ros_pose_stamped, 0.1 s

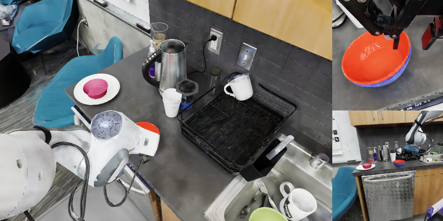R 579 -38 220, 40 4 -92, -58 -76 -29, 40. Camera 227 -279 910, 60 25 -76, 37 -93 -1
pose: {position: {x: 0.5795, y: -0.0381, z: 0.2202}, orientation: {x: -0.920, y: 0.335, z: -0.184, w: 0.088}}
gripper: {position: 0.0398}

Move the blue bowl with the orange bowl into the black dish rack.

pose: {position: {x: 0.5805, y: -0.0475, z: 0.2262}, orientation: {x: -0.912, y: 0.348, z: -0.192, w: 0.098}}
gripper: {position: 0.0400}
